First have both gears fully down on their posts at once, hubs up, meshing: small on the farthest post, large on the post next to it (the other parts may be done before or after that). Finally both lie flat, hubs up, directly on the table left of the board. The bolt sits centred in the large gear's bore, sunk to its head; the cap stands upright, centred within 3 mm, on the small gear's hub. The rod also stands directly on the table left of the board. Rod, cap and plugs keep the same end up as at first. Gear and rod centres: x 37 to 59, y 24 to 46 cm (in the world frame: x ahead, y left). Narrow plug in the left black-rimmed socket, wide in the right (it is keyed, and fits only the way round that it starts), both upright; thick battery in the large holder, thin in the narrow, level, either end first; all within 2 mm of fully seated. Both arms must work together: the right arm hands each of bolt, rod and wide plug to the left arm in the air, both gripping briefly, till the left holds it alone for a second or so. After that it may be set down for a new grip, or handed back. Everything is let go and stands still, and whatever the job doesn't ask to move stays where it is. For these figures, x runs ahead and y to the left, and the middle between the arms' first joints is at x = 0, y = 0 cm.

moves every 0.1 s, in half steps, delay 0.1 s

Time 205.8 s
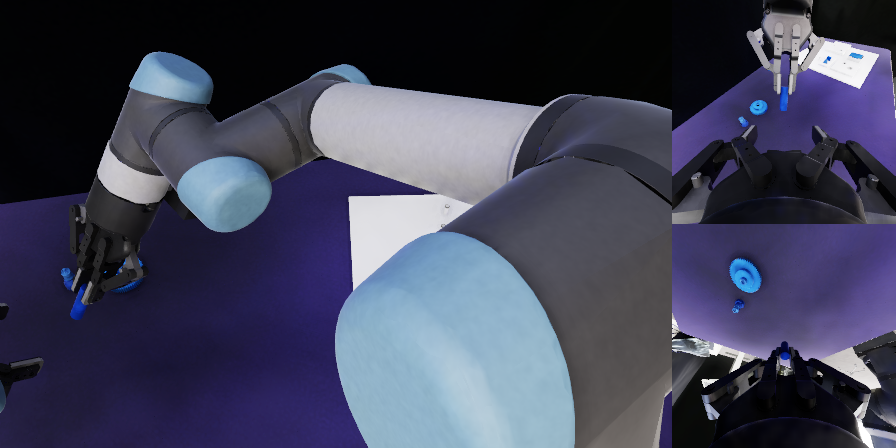C554 R423668343452580463569508428014 L410672331557564551567500426085

R431486435482506498490
R455490458488504498490
R474492476494502499490
R486494489
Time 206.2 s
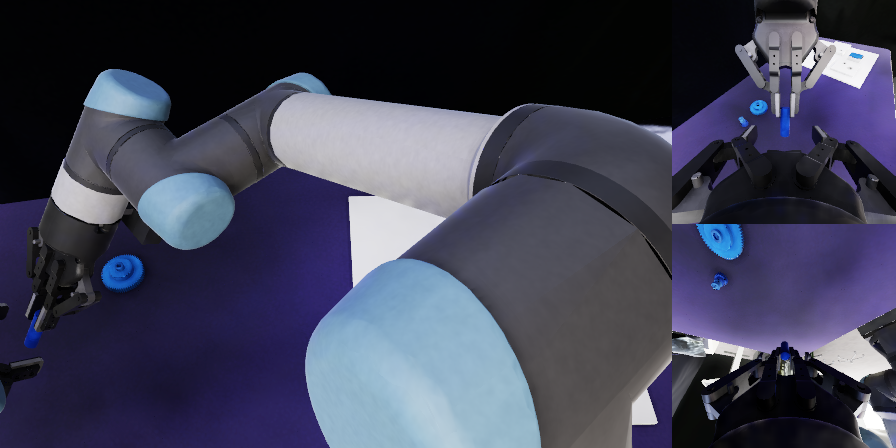C554 R414666334452577458567501426014 L410672331557564551567500426085

R491494496
R494496499
R496496499
R496496499
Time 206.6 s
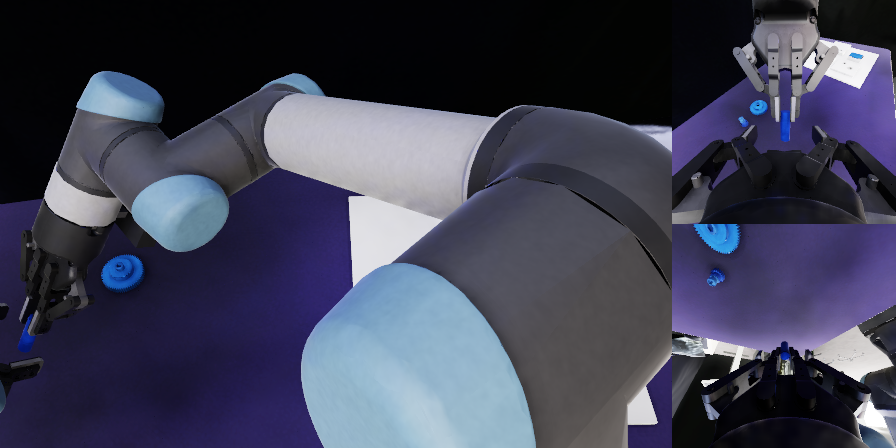C554 R413666333452577457567500425014 L410672331557564551567500426085

hold
hold
hold
hold
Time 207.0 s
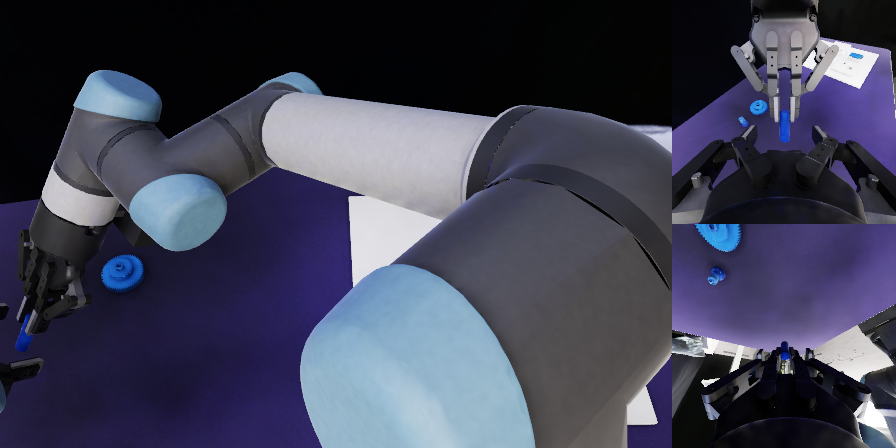C554 R412666333452577457567500425014 L410672331557564551567500426085

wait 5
L500502500500500500460
L502502500500500500460
L502502502500500500460
L502504502
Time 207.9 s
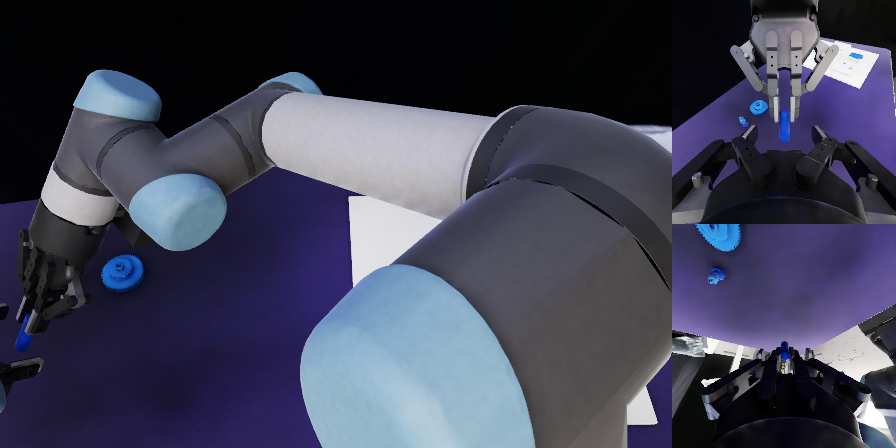C554 R412666333452577457567500425014 L410672331557564551567500426077

L502504500500500500460
L502502500500500500474
L502502500500500500483
L502502500500500500484
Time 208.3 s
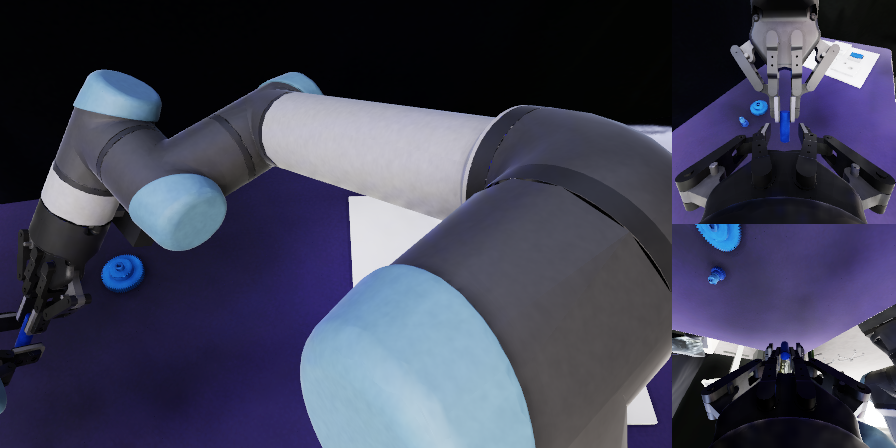C554 R412666333452577457567500425014 L410672331557564552567500426037

L502502500500500500491
L500500500500500500493
L500500498498500500489
L498500498498500500489
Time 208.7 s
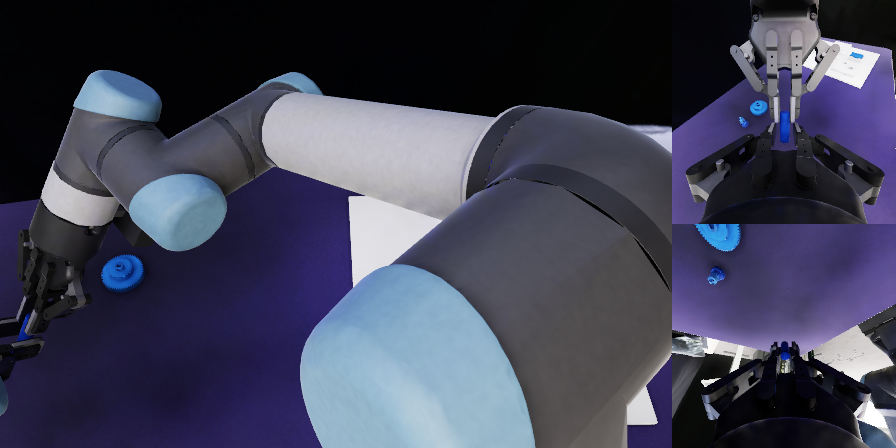C554 R412666333452577457567500425014 L410672331557564552567500426025

L498500498500500500491
L498498500500500500492
L498496502500500500491
L498496502500500500491
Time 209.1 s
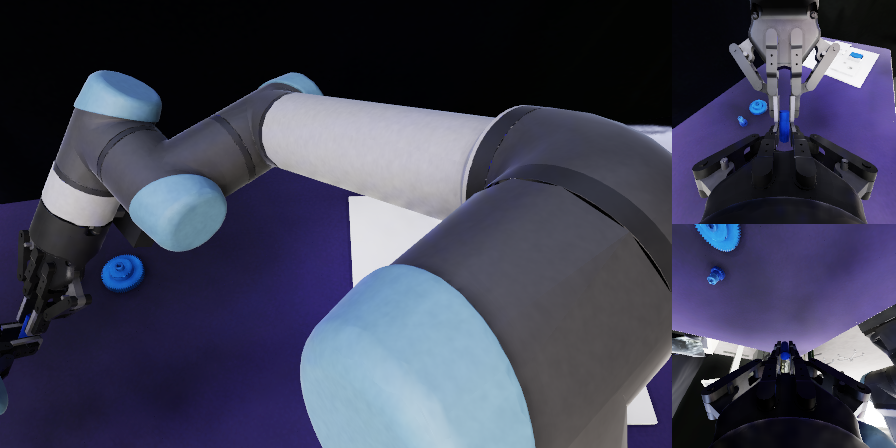C554 R412666333452577457567500425014 L410672330557565551567500426016

L500496500500500500493
L500496500502500500493
L500496500502500500493
hold
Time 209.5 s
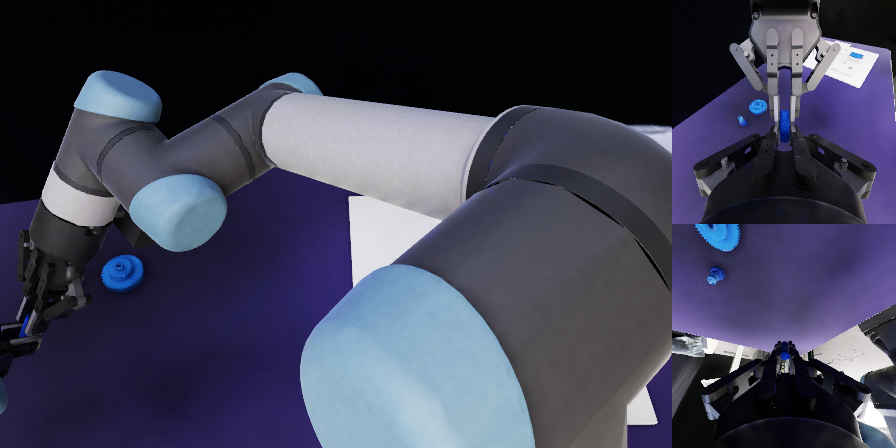C554 R412666333452577457567500426014 L410672330557565551567499426015

R502500502500500500514
R502500502500500500513
R502500502500500500513
R502500502500500500513
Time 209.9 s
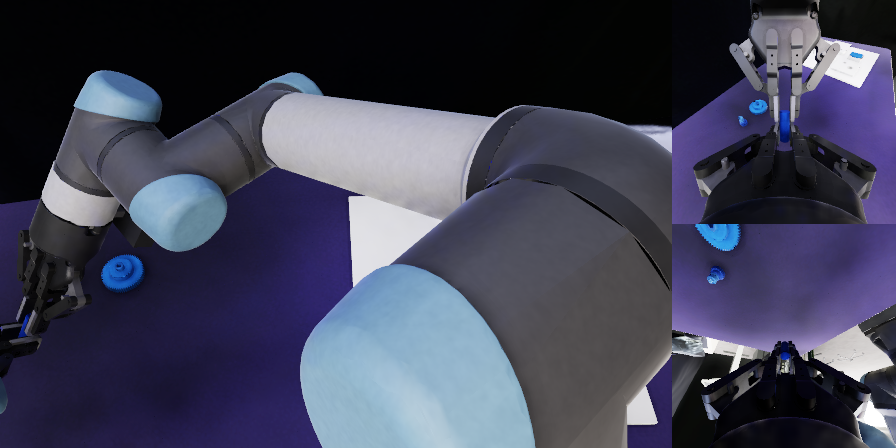C554 R412666333452577457567500426015 L410672330557565551567500426015

R502500502500500500512
R500500500
R500502500
hold
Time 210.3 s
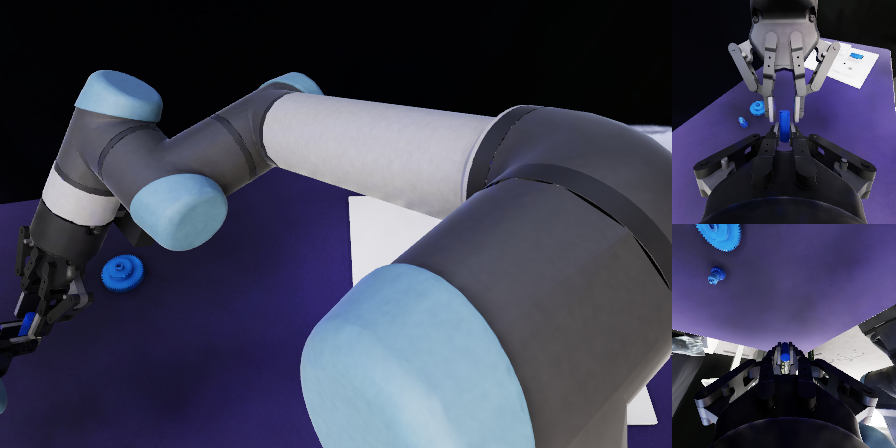C554 R412666333452577457567500426028 L410672331557564551567500426015

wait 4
R500500500500500500493
R500500500500500500493
R500500500500500500489
R500500500500500500489
R500500500500500500488
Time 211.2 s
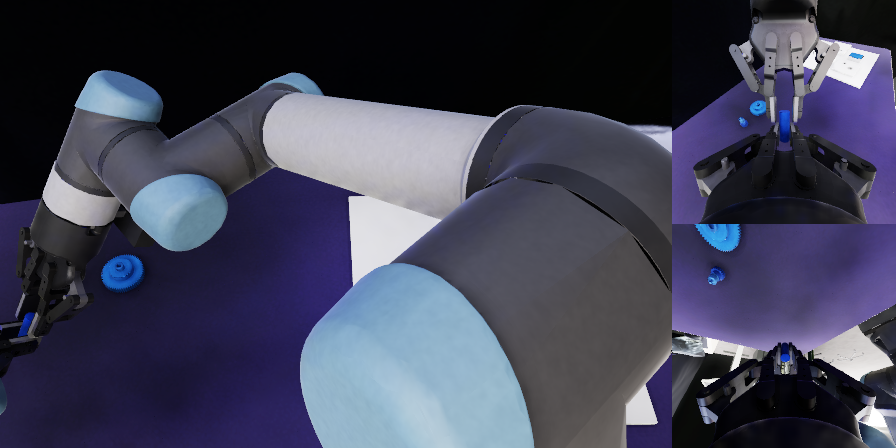C554 R412666333452577457567500426023 L410672331557564551567500426015

R500498500500500500492
R500498500500500500489
R500498500500500500491
R500498500500500500493
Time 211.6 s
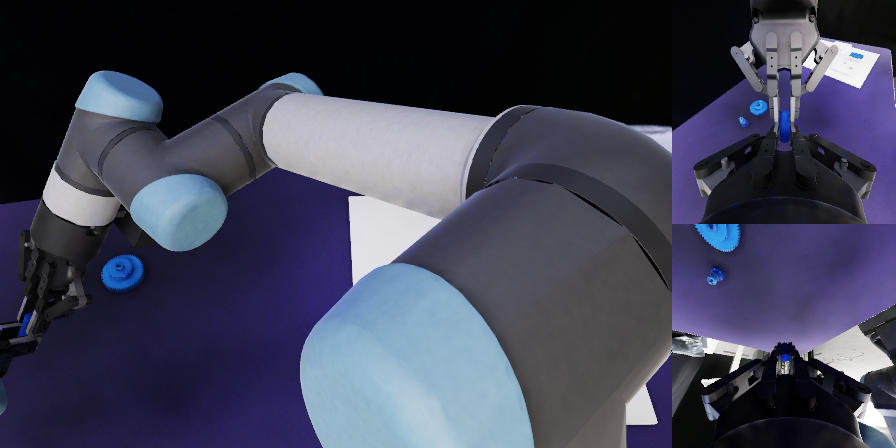C554 R413666333452577457567500426015 L410672331557564551567500426015

R500498500500500500493
R500498502500500500493
hold
L500502500500500500540
L500502500500500500540
L500500500500500500540
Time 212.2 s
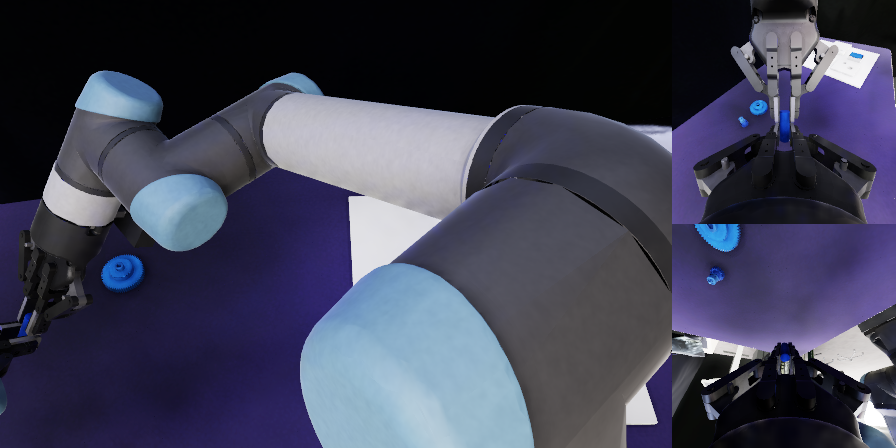C554 R413666333452577457567500426015 L410672330557564551567500426015

L500500502500500500540
L500500502500500500540
L500500500500500500540
L500500500500500500530
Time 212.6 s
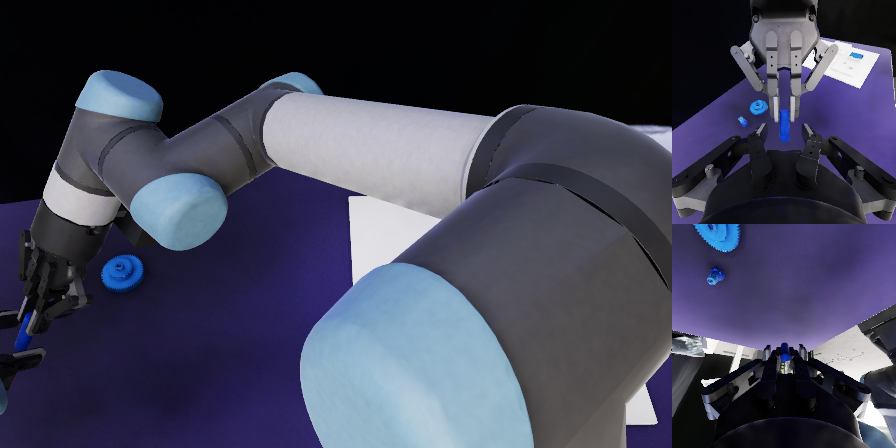C554 R413666333452577457567500426015 L410672331557564551567500426055

L500500500500500500530
L500500500500500500516
hold
hold
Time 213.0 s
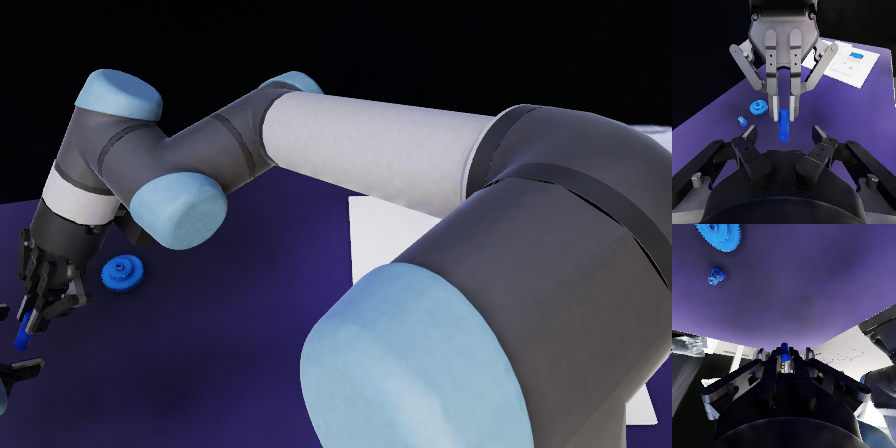C554 R412666333452577457567500426015 L410672331557564551567500426085

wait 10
R504510503505498497490
R509530514516490493490
R520560531532478484490
R531588551548464475490
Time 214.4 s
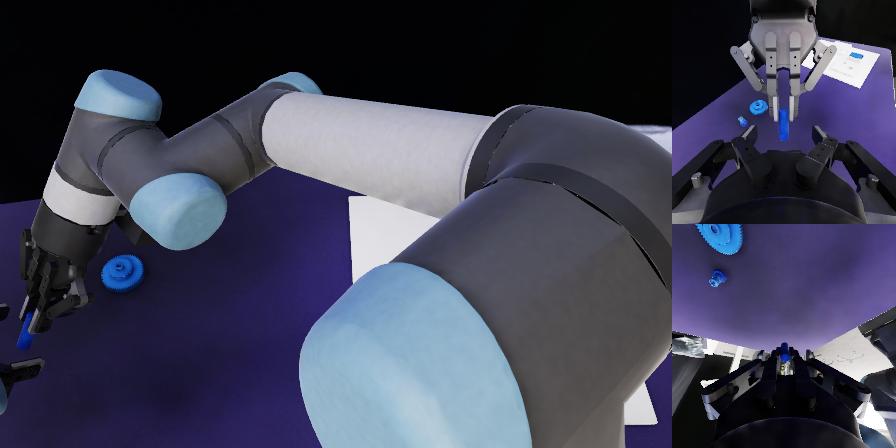C554 R413667334454578458568501426015 L410672331557564551567500426085

R543608572562452465490
R554616588570442457490
R560610598573436451490
R560594600569436451490
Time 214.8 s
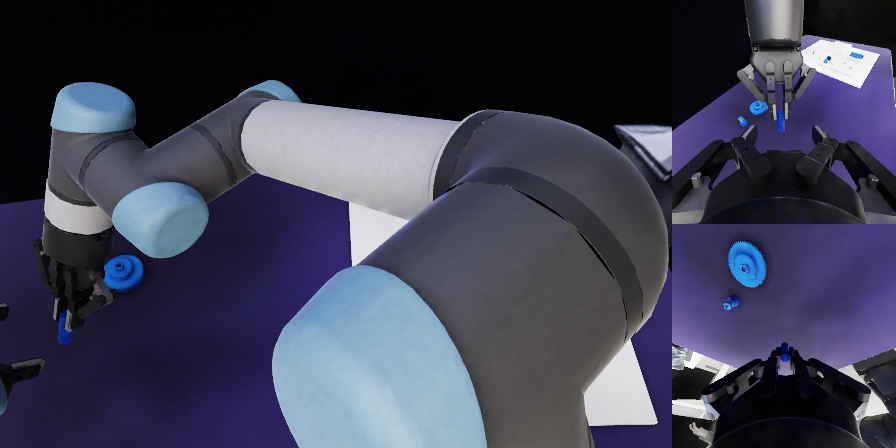C554 R418679342471591472580507441015 L410672331557564551567500426085

R553574592558442454490
R540550573544454464490
R527530548527468475490
R515516527515482485490
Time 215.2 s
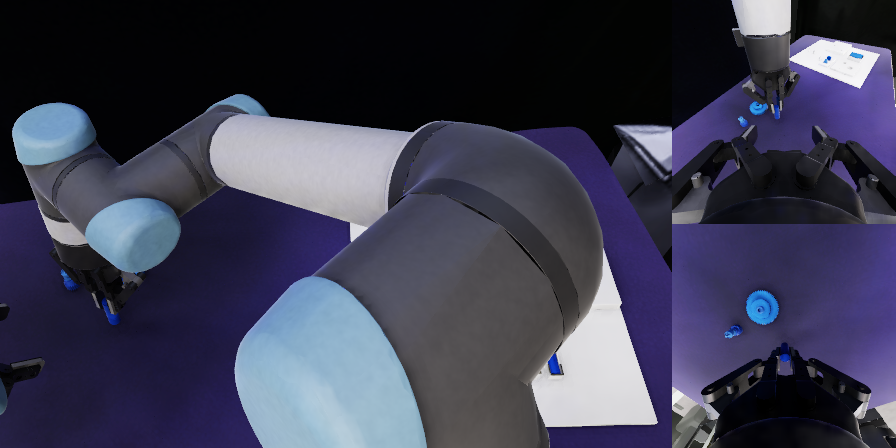C554 R425689353494599492593503463015 L410672331557564551567500426085

R506506511508490491490
R501502504505496497490
hold
hold
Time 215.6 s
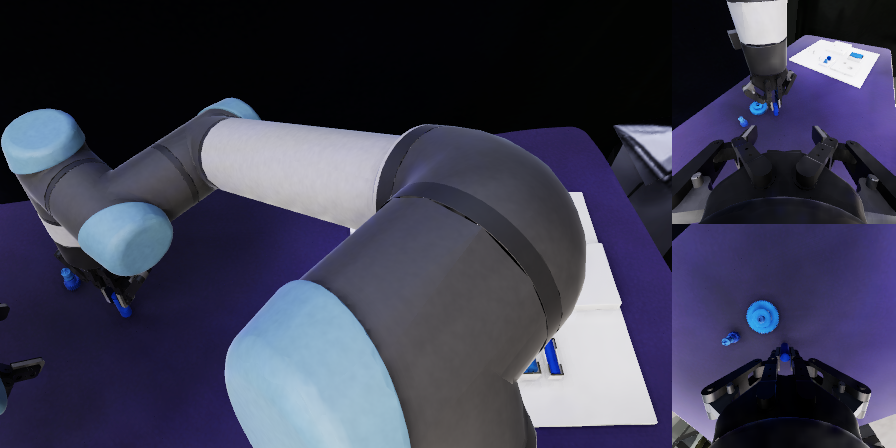C554 R426691356499600497595500468015 L410672331557564551567500426085

hold
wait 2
R500506498
R500510498
R502512498
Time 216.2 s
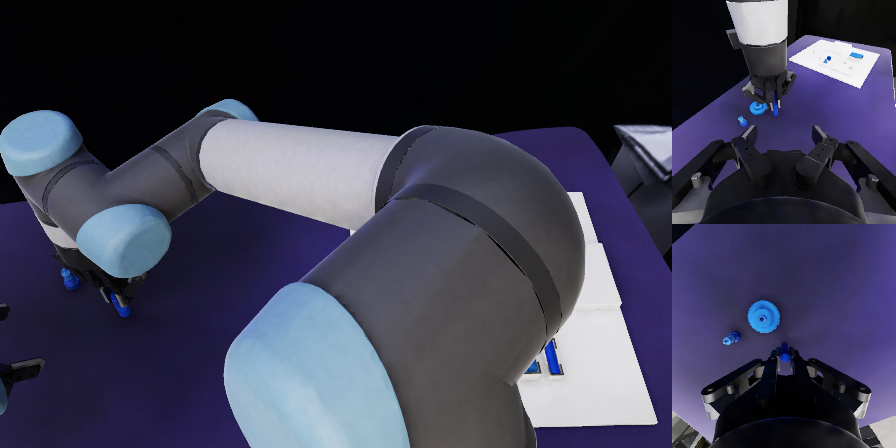C554 R426691356499600498595501469015 L410672331557564551567500426085

R502514498
R502514498
R502512498
R502510498
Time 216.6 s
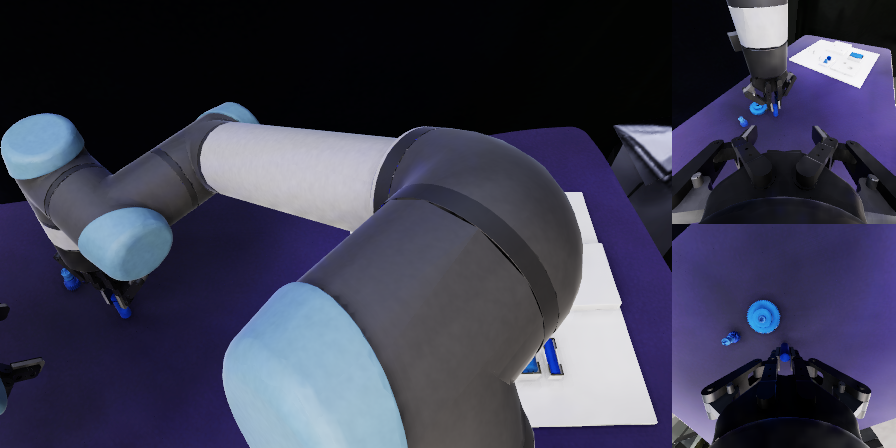C554 R426692356499600498595501469015 L410672331557564551567500426085

R502510498
R502508498498500500514
R502506498498500500513
R502504500498500500513
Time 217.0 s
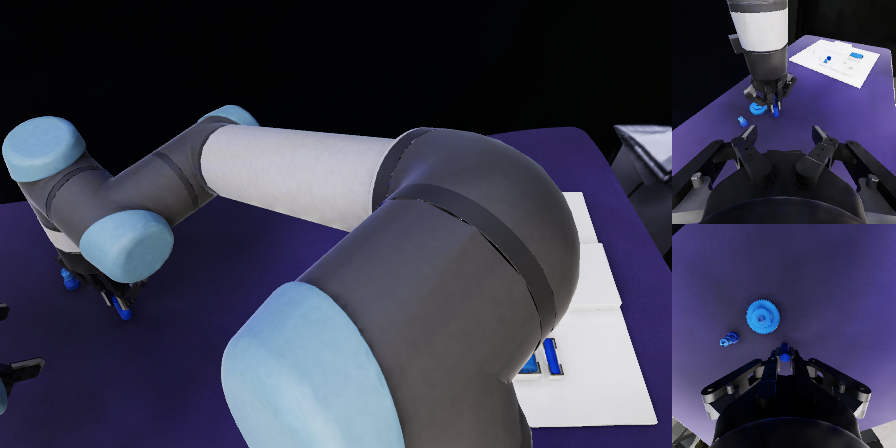C554 R426693356499600498595501469015 L410672331557564551567500426085

R502502500498500500513
R502500502500500500512
hold
hold
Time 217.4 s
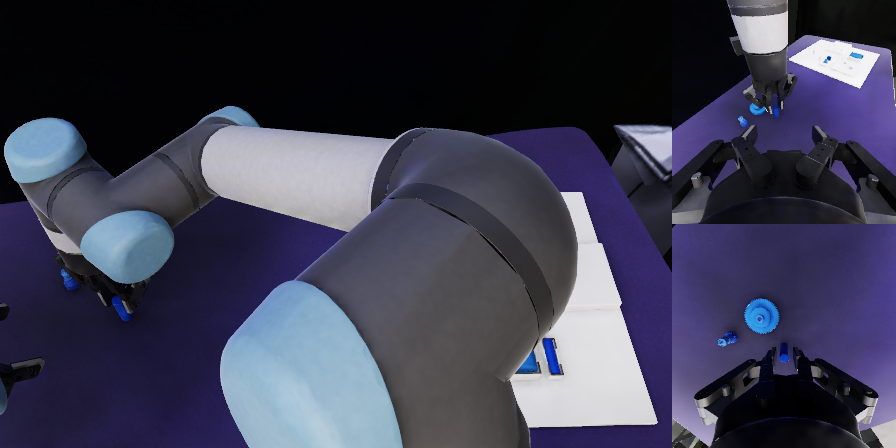C554 R426693356499600497595500469028 L410672331557564551567500426085

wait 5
R500480500
R500462498
R500422498
R498384500
R498356502
R498336502
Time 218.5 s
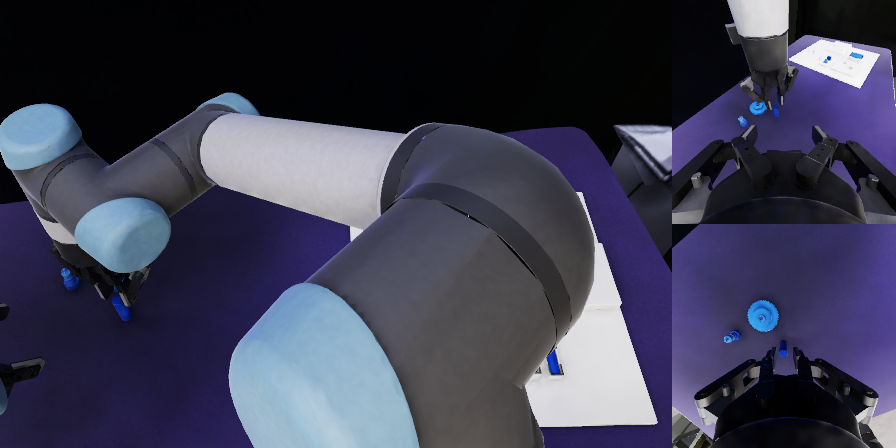C554 R426687356499600497595500469028 L410672331557564551567500426085

R498368502
R498404500
R498440500
R498464500
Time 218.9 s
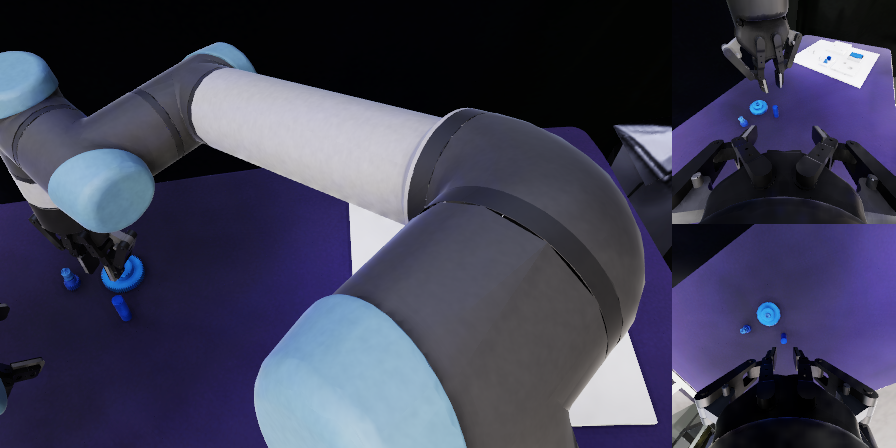C554 R426672356499600497595500469028 L410672331557564551567500426085

R498478500
R498484502
R498488502
R498492500
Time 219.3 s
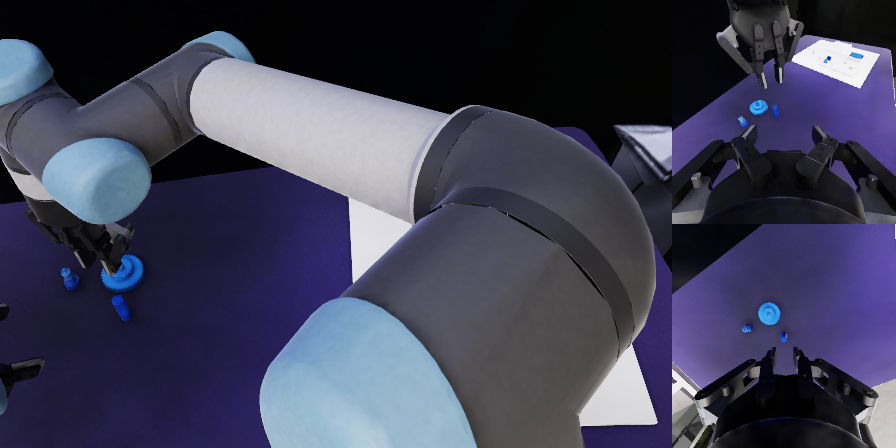C554 R426669356499600497595500469028 L410672331557564551567500426085

R498496500
hold
hold
hold
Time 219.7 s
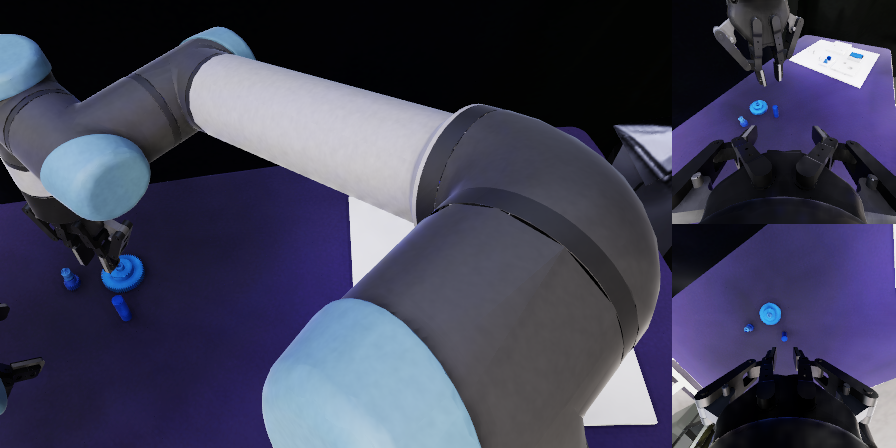C554 R426668356499600498595501469028 L410672331557564551567500426085

hold
hold
hold
hold
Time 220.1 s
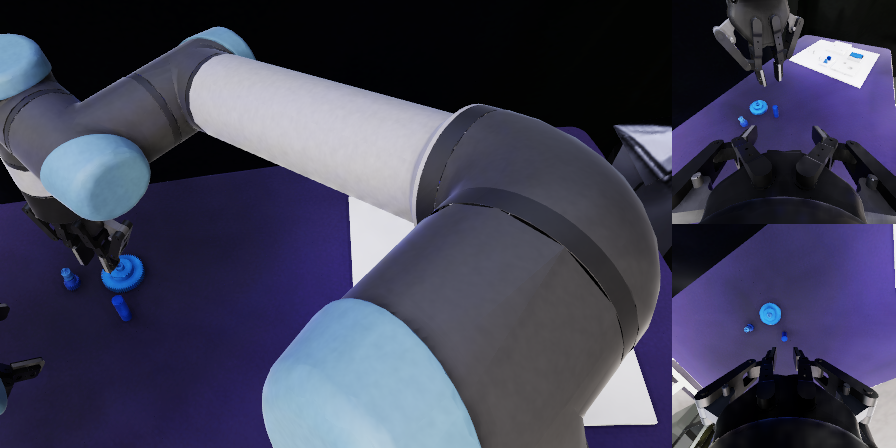C554 R426668356499600498595501469028 L410672331557564551567500426085

hold
hold
hold
hold
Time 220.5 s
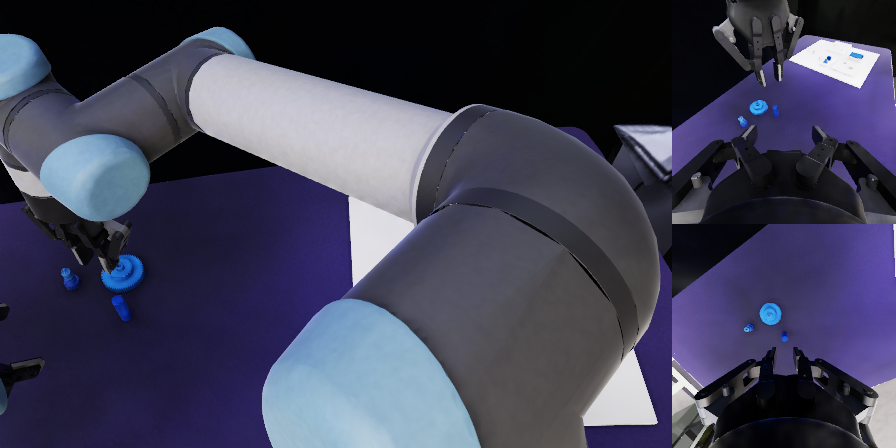C554 R426668356498600498595501469028 L410672331557564551567500426085

hold
hold
hold
hold
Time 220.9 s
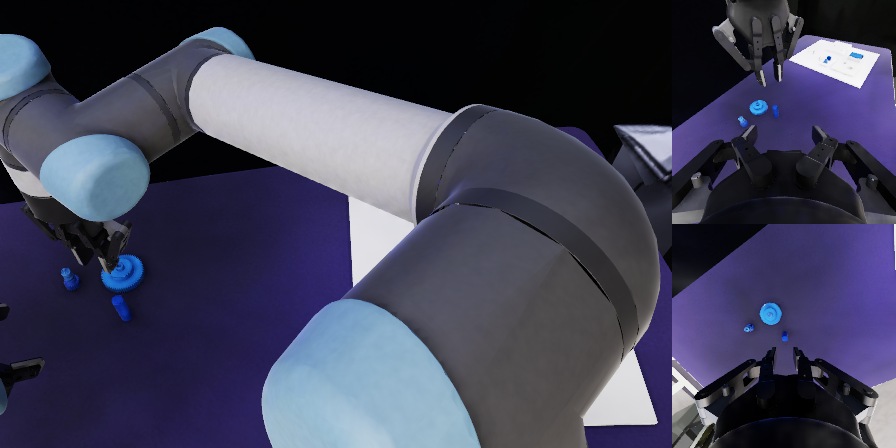C554 R426668356498600498595501469028 L410672331557564551567500426085

hold
hold
hold
hold
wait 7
done
